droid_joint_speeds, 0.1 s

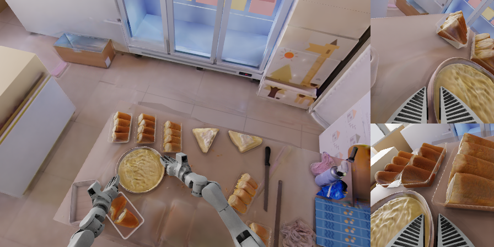R joints -42 -8 -35 -99 51 -40 -20, 554 167 35, 61 58 -54, 36 -81 -47, 21. L joints 113 59 -25 -121 -100 0 18, 434 426 36, 78 -1 -62, 37 -80 48, 20. Camera 72 35 1294, 49 1 -87, 1 -100 0

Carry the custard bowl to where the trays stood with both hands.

[0.00, 0.01, -0.02, 0.04, -0.02, 0.03, 0.01, 0.83, -0.07, 0.02, 0.10, 0.02, 0.00, -0.03, 0.02, 0.84]
